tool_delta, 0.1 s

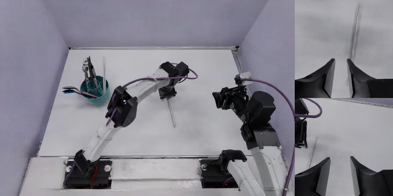R 304 613 378, -27 27 92, 96 1 28, 36. L 96 797 455, -8 96 28, 97 1 24, 25. Camera 857, 0 87 50, 100 0 0

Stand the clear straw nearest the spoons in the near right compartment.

R500500500500500500499 L490507495499492504499
